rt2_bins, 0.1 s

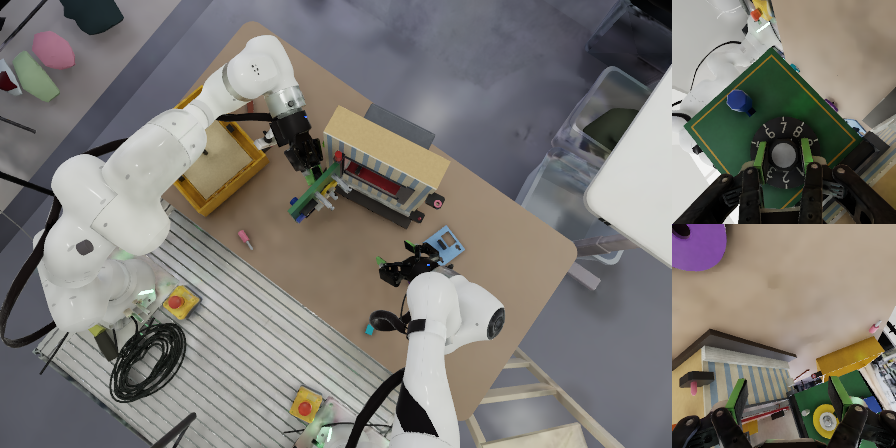R 511 -171 126, 8 69 -72, -87 39 29, 81. L 539 90 190, -50 -81 -31, 61 -7 -79, 33. Camera 361 -111 1267, 11 8 -99, 59 -81 0

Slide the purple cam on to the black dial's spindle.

0 128 118 123 119 136 120 0 128 128 128 128 128 128 254
